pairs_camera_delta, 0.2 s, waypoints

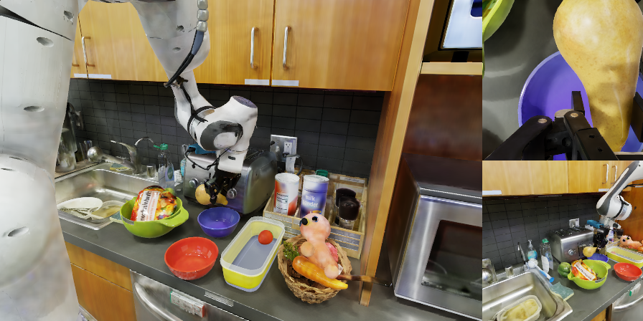R -76 124 854, -26 81 53, 70 -23 68, 38. Camera 502, 2 -95 -32

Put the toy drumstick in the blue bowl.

position x=+20 y=+7 z=-23 rotation rx=-6.3 ry=-0.4 rz=-8.5 grip=-38
